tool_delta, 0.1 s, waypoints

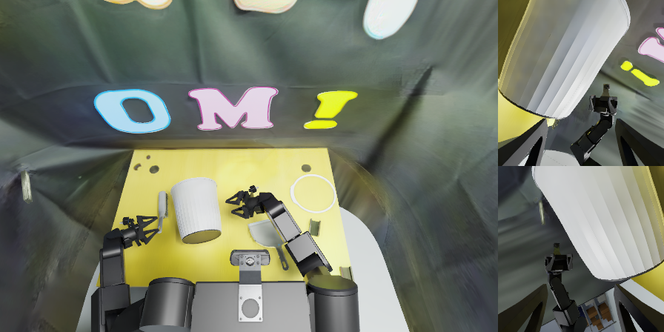R -95 1110 545, -94 34 6, 31 90 -30, 64. L -412 1118 467, 76 34 55, 8 -90 44, 64. Camera 1347, -1 83 56, 100 2 0

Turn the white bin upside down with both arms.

R498504496500501499501 L500504499500500501501
